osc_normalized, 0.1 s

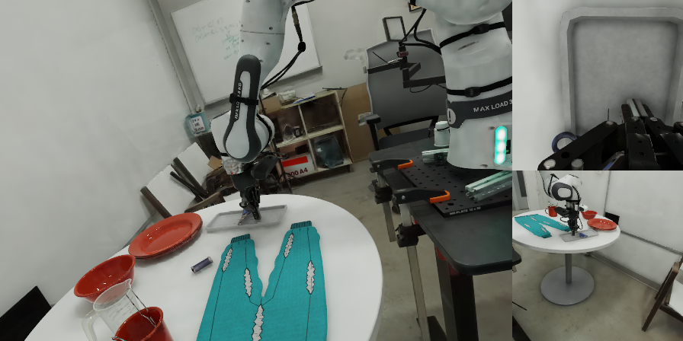R 579 -167 17, -1 1 -100, 24 97 0, 1. Camera 346 679 439, 21 -93 -30, -95 -11 -30

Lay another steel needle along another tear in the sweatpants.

[-0.013, 0.002, 0.004, 0.000, 0.000, 0.000, 1.00]
